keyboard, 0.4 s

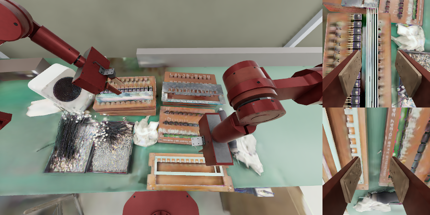R 157 440 77, 0 100 0, 0 0 100, 34. L -176 357 293, 50 87 3, 6 0 -100, 42. Base. Head 0 61. Camera 547, 0 87 48, 100 0 0

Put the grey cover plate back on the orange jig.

R> d32 r28 w32 e1 x2 B 0 0 -0.1
